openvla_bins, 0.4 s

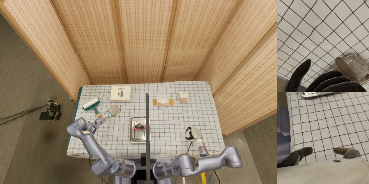R 394 349 1287, -61 27 74, 23 -84 49, 43, tips -3 92 121, -16 128 142, -25 79 102, -36 78 79, -53 79 71. L -205 189 1371, 14 61 78, 74 -59 32, 42, tips 36 90 118, 61 124 135, 54 76 86, 61 79 67, 72 81 52. Camera 1416, -2 -51 -86

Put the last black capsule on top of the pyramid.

128 128 128 128 128 128 118 128 128 128 128 128 128 128 128 128 128 128 128 128 128 128 125 127 129 128 127 130 123 128 128 128 128 128 128 128 128 128 128 128 128 128 128 128
